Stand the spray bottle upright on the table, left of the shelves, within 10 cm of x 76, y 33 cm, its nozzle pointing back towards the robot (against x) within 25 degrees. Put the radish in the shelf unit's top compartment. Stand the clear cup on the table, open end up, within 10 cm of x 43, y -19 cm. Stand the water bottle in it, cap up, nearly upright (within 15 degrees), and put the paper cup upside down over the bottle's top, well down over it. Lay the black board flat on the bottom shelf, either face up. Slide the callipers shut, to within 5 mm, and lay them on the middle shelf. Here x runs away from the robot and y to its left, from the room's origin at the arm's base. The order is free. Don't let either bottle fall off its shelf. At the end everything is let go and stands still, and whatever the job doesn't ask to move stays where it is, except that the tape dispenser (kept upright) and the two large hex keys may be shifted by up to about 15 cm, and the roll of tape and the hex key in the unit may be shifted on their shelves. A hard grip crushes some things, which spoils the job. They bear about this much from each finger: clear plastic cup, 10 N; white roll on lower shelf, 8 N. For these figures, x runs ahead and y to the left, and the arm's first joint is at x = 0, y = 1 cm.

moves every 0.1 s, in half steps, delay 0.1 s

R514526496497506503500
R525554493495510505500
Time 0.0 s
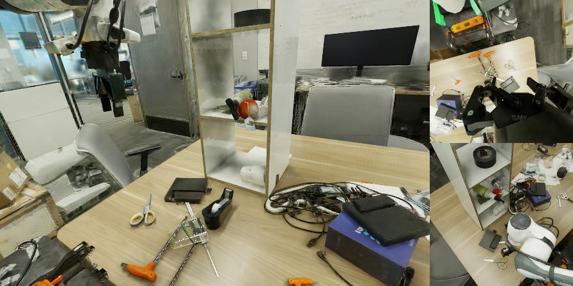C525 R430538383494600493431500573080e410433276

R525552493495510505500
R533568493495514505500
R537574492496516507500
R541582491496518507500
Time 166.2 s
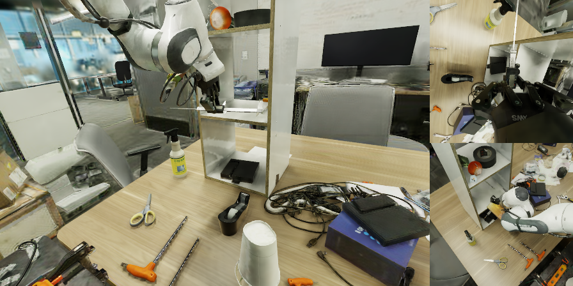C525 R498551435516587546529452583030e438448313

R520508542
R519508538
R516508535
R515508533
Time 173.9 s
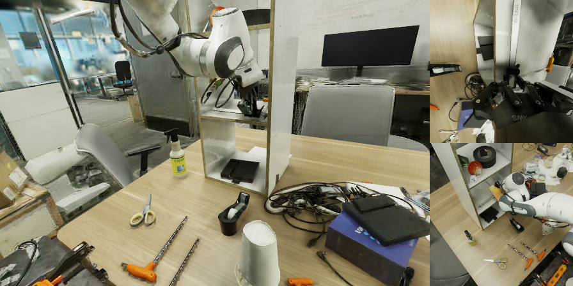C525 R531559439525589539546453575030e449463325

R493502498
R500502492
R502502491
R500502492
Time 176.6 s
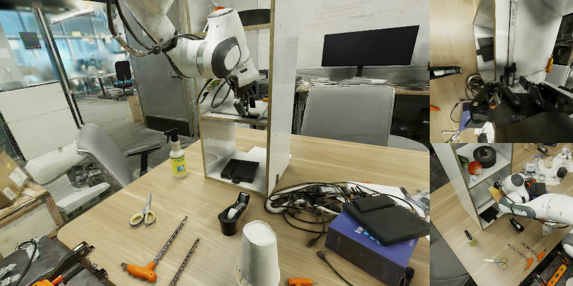C525 R529559439526588539547453575046e448462325

hold
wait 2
R494478491
R486454479
R476430465
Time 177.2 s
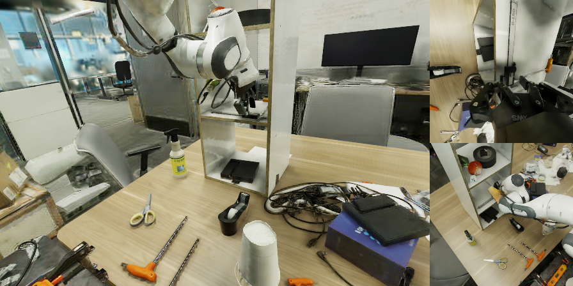C525 R529558439526588540547453575046e448461324

R468414453
R457406433
R449406419
R441408406495502504500
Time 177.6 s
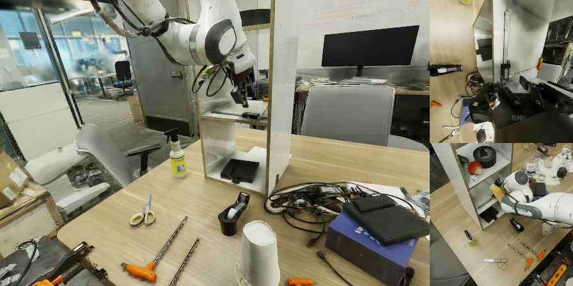C525 R526546436527587542546450574046e444454318

R437408399493502506500
R449436419493502506500
R463464442493502506500
R478490465495502504500
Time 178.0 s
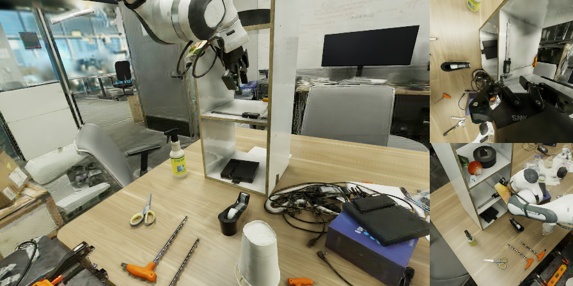C525 R520533425527587542545450574046e437445308

R490504480495504504500
R497508488495504504500
R500504494497504503500
hold
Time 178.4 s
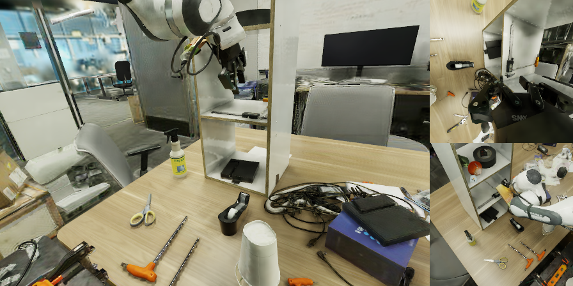C525 R518533422526588541545452575046e435443305

hold
R501496502
R501494504
R501494504
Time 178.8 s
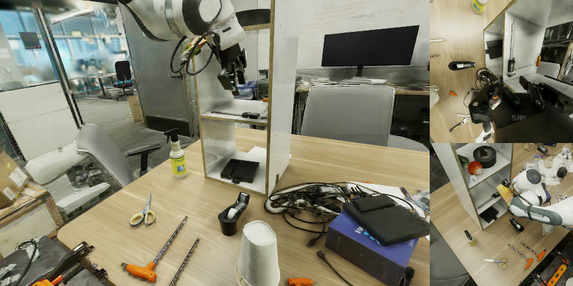C525 R518533421526588539547453575046e435443305

R501494504
R501498504
hold
hold
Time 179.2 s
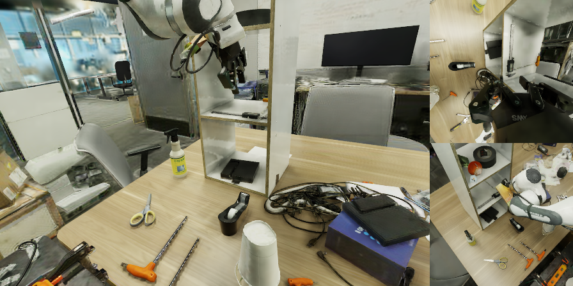C525 R518532422526588539547453575046e435443305

hold
hold
hold
hold
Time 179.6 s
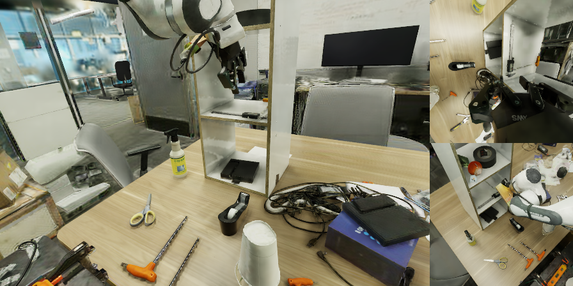C525 R518532422526588539547453575046e435443305

hold
hold
hold
hold
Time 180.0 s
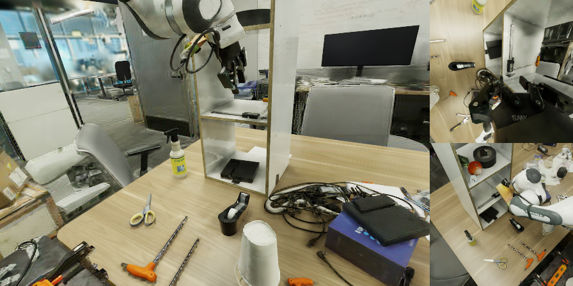C525 R518532422526588539547453575046e435443305

hold
hold
hold
hold
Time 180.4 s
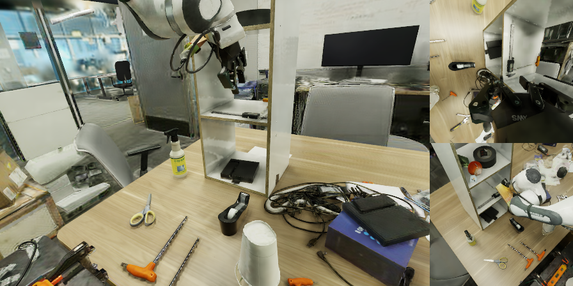C525 R518533422526588539547453575046e435443305

done
